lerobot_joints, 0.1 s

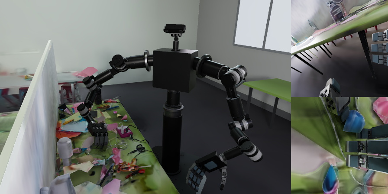R joints 118 -25 -139 -69 -6 -40 47, 479 -333 8, 11 -14 -99, -93 -38 -5, 17, tips -110 -67 130, -111 -112 119, -68 -107 121, -46 -126 114. L joints -74 -66 -142 87 -66 -108 -2, 472 434 -15, 88 34 -33, 33 -94 -9, 114, tips -111 41 144, -161 175 130, -135 196 130, -109 216 121. Torso joints 34. Base. Camera 1520 573 878, -83 -44 -34, -47 88 0
{"right_j1.pos": 118.2, "right_j2.pos": -25.1, "right_j3.pos": -139.5, "right_j4.pos": -69.4, "right_j5.pos": -6.3, "right_j6.pos": -40.2, "right_j7.pos": 47.4, "right_grip.pos": 15, "right_thumb_x.pos": -110.3, "right_thumb_y.pos": -66.6, "right_thumb_z.pos": 129.8, "right_index_x.pos": -110.5, "right_index_y.pos": -111.5, "right_index_z.pos": 118.8, "right_middle_x.pos": -67.9, "right_middle_y.pos": -107.4, "right_middle_z.pos": 121.2, "right_ring_x.pos": -45.7, "right_ring_y.pos": -125.8, "right_ring_z.pos": 114.2, "left_j1.pos": -74.3, "left_j2.pos": -65.8, "left_j3.pos": -141.8, "left_j4.pos": 86.6, "left_j5.pos": -66.3, "left_j6.pos": -108.4, "left_j7.pos": -2.4, "left_grip.pos": 100, "left_thumb_x.pos": -111.3, "left_thumb_y.pos": 41.5, "left_thumb_z.pos": 144.0, "left_index_x.pos": -161.3, "left_index_y.pos": 174.7, "left_index_z.pos": 129.6, "left_middle_x.pos": -135.4, "left_middle_y.pos": 196.2, "left_middle_z.pos": 129.8, "left_ring_x.pos": -109.3, "left_ring_y.pos": 215.5, "left_ring_z.pos": 121.5, "t1.pos": 34.4, "forward.pos": 0.0, "left.pos": 0.0, "turn_left.pos": 0.0}

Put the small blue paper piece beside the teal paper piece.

{"right_j1.pos": 118.2, "right_j2.pos": -25.0, "right_j3.pos": -139.6, "right_j4.pos": -69.7, "right_j5.pos": -6.5, "right_j6.pos": -40.0, "right_j7.pos": 47.4, "right_grip.pos": 13, "right_thumb_x.pos": -110.3, "right_thumb_y.pos": -66.6, "right_thumb_z.pos": 129.8, "right_index_x.pos": -110.5, "right_index_y.pos": -111.5, "right_index_z.pos": 118.8, "right_middle_x.pos": -66.9, "right_middle_y.pos": -106.0, "right_middle_z.pos": 120.4, "right_ring_x.pos": -44.8, "right_ring_y.pos": -124.5, "right_ring_z.pos": 113.5, "left_j1.pos": -74.3, "left_j2.pos": -65.8, "left_j3.pos": -141.8, "left_j4.pos": 86.6, "left_j5.pos": -66.3, "left_j6.pos": -108.4, "left_j7.pos": -2.4, "left_grip.pos": 100, "left_thumb_x.pos": -111.4, "left_thumb_y.pos": 41.5, "left_thumb_z.pos": 143.9, "left_index_x.pos": -160.6, "left_index_y.pos": 173.9, "left_index_z.pos": 130.0, "left_middle_x.pos": -135.4, "left_middle_y.pos": 196.2, "left_middle_z.pos": 129.8, "left_ring_x.pos": -108.7, "left_ring_y.pos": 214.8, "left_ring_z.pos": 121.8, "t1.pos": 34.4, "forward.pos": 0.0, "left.pos": 0.0, "turn_left.pos": 0.0}
